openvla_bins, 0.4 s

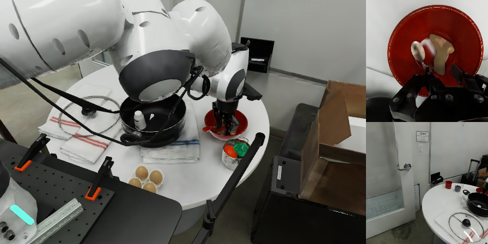R 147 30 1025, -1 73 68, 50 59 -63, 43. Camera 753, 1 -73 -68

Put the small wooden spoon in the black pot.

128 128 128 128 128 128 132
